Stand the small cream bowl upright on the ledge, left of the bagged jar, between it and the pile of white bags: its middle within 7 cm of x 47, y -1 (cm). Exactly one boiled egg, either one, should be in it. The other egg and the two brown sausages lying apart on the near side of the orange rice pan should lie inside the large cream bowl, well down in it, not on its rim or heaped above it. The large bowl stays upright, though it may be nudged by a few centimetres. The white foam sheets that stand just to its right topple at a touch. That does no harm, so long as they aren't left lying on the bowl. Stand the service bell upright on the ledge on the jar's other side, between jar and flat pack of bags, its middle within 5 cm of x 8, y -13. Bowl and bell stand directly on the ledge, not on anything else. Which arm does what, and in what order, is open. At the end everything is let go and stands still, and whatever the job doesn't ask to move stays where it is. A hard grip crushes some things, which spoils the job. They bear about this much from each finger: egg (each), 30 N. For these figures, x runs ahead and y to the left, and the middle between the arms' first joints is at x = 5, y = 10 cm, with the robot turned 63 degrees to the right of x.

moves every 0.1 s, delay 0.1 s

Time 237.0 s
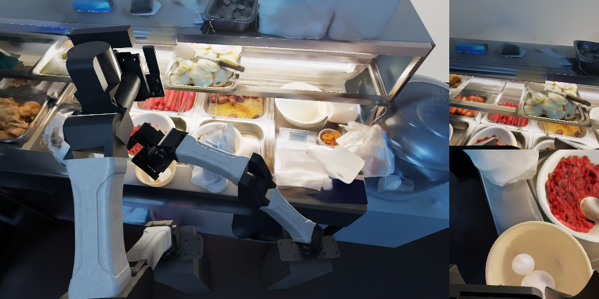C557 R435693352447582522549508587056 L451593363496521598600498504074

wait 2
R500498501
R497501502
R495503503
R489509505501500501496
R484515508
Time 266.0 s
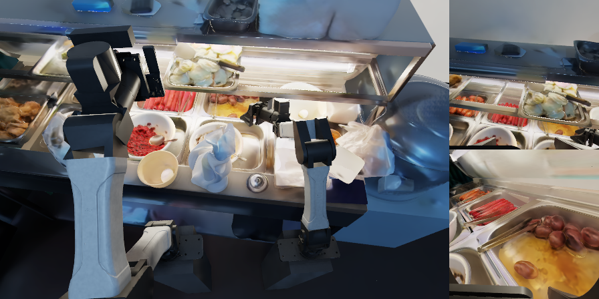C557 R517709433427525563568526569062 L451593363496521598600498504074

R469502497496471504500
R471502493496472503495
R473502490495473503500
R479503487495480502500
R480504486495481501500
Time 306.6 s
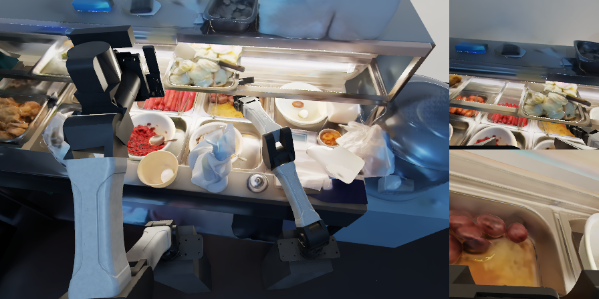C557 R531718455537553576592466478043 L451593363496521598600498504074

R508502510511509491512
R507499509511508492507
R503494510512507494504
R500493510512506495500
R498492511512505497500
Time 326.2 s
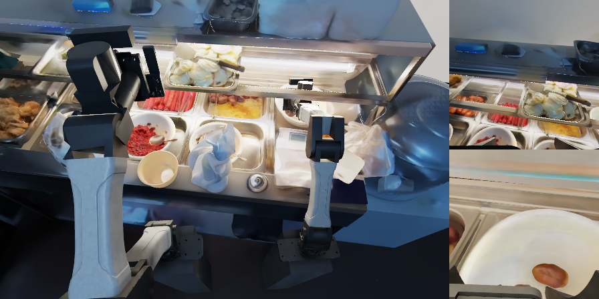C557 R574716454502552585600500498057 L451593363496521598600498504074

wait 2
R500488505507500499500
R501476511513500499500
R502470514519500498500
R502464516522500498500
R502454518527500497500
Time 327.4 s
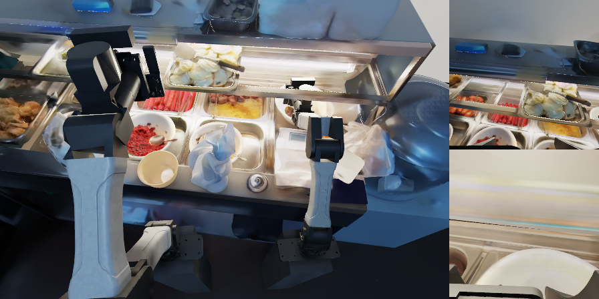C557 R575704461503517599600498497056 L451593363496521598600498504074

R483445488526498499500
R470448484522497500500
R462452482518496501500
R457456479516495502500
R460463475513495503500
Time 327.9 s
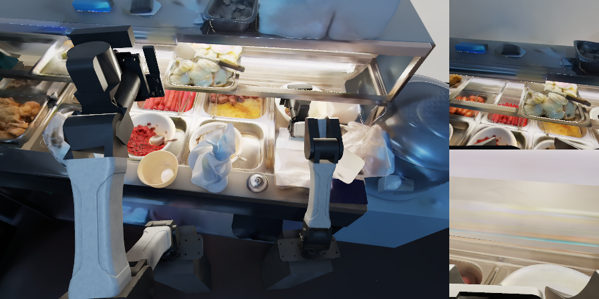C557 R567697456499497600600497501056 L451593363496521598600498504074

R465470471511496503500
R478473479509498503500
R482477476507498503500
R483481470505498503500
R481485461504497502500
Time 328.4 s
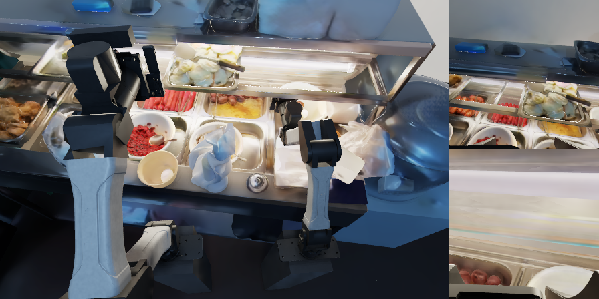C557 R555694446493493600600498507056 L451593363496521598600498504074

R484482472505497502500
R484481471505497502500
R486481467504497502500
R485483457502497502500
R488481469503498502500
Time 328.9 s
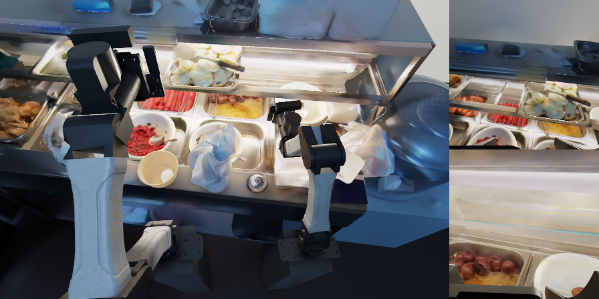C557 R551696432490497599599499510056 L451593363496521598600498504074

R491476470504498502500
R494475467504499502500
R495477457502499502500
R495479469503499502500
R495479470502499502500
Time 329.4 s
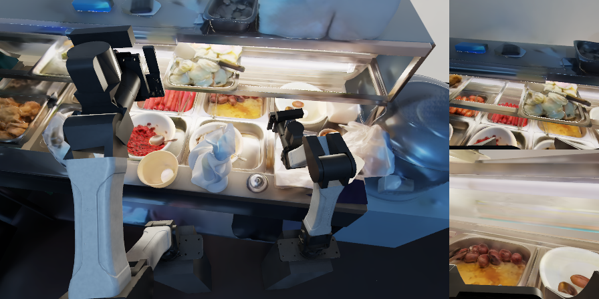C557 R548691418487497599599499513056 L451593363496521598600498504074

R497483469500499502500
R497487464497499501500
R497491472497499501500
R497496477496499501500
R498505479494499501500
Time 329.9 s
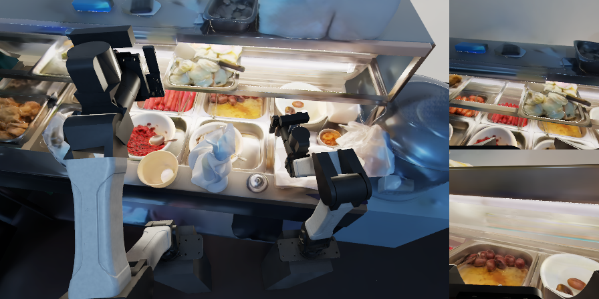C557 R548682408486494599599499514056 L451593363496521598600498504074

R498509479493499501500
R497507481494499501500
R496505483494499501500
R496505485495499501500
R497508486494499501500
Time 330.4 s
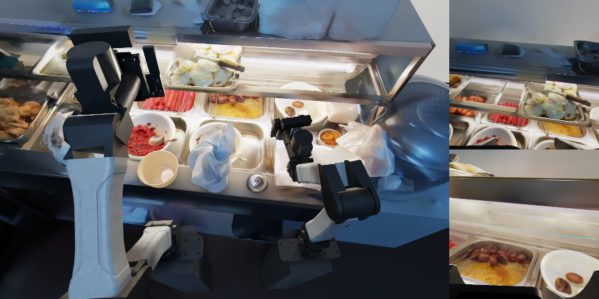C557 R548681402485497599599499515056 L451593363496521598600498504074

R498511486494500501500
R498513486493500501500
R498512488494500501500
R498510491495500501500
R499509493496500501500
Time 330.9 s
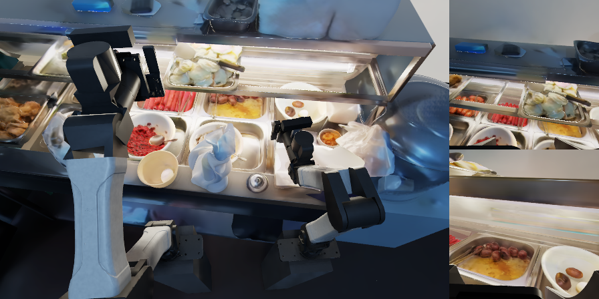C557 R548681399485500599599499515056 L451593363496521598600498504074

R499508494496500501500
R499507494497500501500
R499506494497500501500
R498505495
R499504497
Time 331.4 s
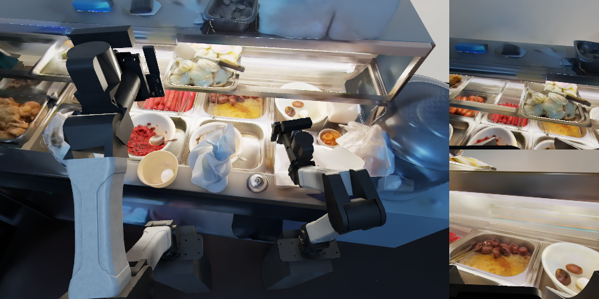C557 R548683398485503599599499515056 L451593363496521598600498504074

R500502499
hold
hold
hold
hold
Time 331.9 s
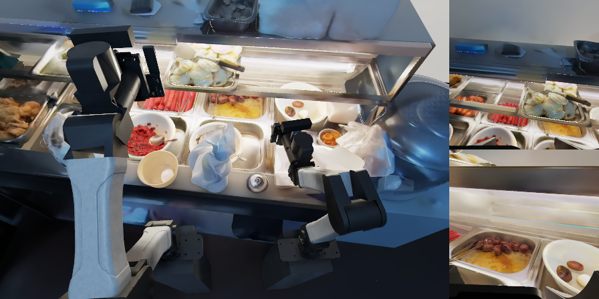C557 R548684397485504599599500515056 L451593363496521598600498504074

hold
hold
hold
hold
hold
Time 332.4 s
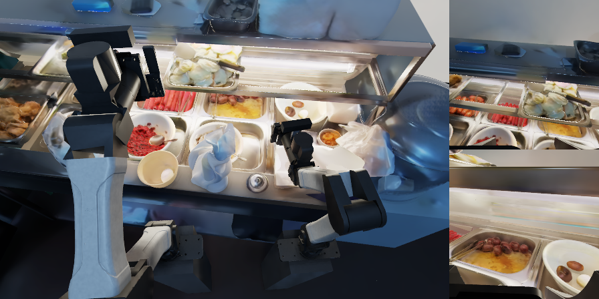C557 R548683397485504599599500515056 L451593363496521598600498504074

hold
hold
hold
hold
hold
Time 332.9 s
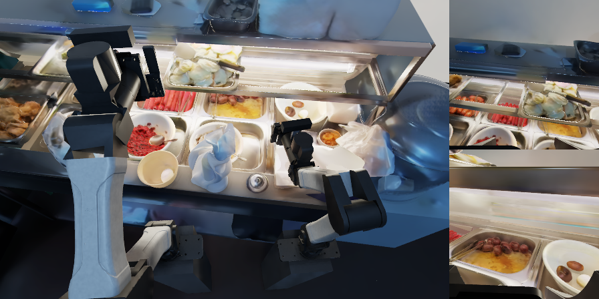C557 R548683397485504599599500515056 L451593363496521598600498504074

done
